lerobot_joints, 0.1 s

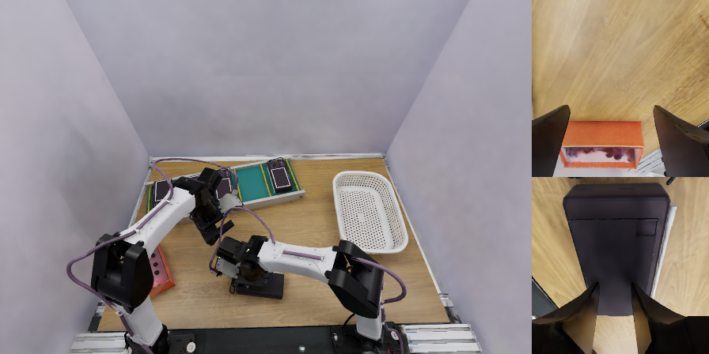R joints 62 111 80 -53 -2 -17, 163 4 50, 1 12 -99, 98 -17 -2, 33. L joints -23 106 88 -65 6 36, 321 174 115, 7 -14 -99, -86 -51 1, 86. Camera -66 -8 887, 62 -3 -78, -5 -100 -1
{"right_j1.pos": 62.2, "right_j2.pos": 110.7, "right_j3.pos": 79.7, "right_j4.pos": -52.6, "right_j5.pos": -2.0, "right_j6.pos": -17.3, "right_grip.pos": 38, "left_j1.pos": -22.8, "left_j2.pos": 105.9, "left_j3.pos": 88.4, "left_j4.pos": -65.2, "left_j5.pos": 6.0, "left_j6.pos": 35.8, "left_grip.pos": 100}

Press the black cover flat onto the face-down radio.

{"right_j1.pos": 62.2, "right_j2.pos": 112.2, "right_j3.pos": 78.1, "right_j4.pos": -51.9, "right_j5.pos": -2.4, "right_j6.pos": -17.8, "right_grip.pos": 37, "left_j1.pos": -22.8, "left_j2.pos": 105.9, "left_j3.pos": 88.4, "left_j4.pos": -65.2, "left_j5.pos": 6.0, "left_j6.pos": 35.8, "left_grip.pos": 100}
